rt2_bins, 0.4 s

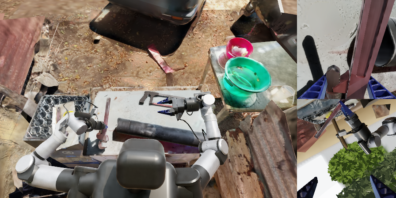R 413 -101 319, -11 98 -18, -90 -2 43, 79. L 336 272 135, 26 -27 -93, -8 -96 26, 56. Camera 23 -49 1208, 45 1 -89, 3 -100 0

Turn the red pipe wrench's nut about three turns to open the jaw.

0 128 128 128 127 127 128 62 122 151 107 155 144 149 157
